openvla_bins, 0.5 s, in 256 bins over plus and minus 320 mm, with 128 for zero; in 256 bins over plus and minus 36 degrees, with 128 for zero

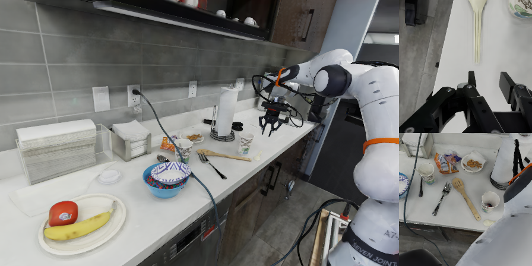R 393 5 1170, -23 96 16, -86 -28 43, 35. Camera 532, 11 -91 -40

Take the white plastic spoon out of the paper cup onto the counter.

128 128 128 128 128 128 101
